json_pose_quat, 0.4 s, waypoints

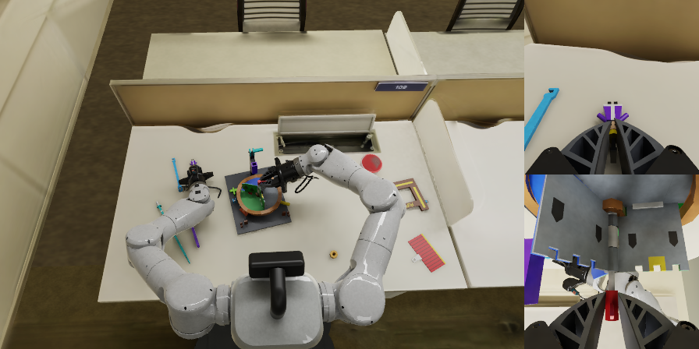R 474 17 163, -12 86 -49, -99 -14 0, 12. L 639 313 15, 88 24 -41, 27 -96 0, 12. Camera -106 45 1272, 48 -3 -87, -4 -100 1
{"right": {"position": [0.474, 0.017, 0.163], "rotation": [0.333, -0.652, 0.564, 0.382], "gripper": 0.012}, "left": {"position": [0.639, 0.313, 0.015], "rotation": [0.071, -0.831, -0.113, -0.540], "gripper": 0.012}}

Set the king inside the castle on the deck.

{"right": {"position": [0.474, 0.016, 0.144], "rotation": [0.332, -0.652, 0.565, 0.381], "gripper": 0.008}, "left": {"position": [0.638, 0.313, 0.015], "gripper": 0.000}}
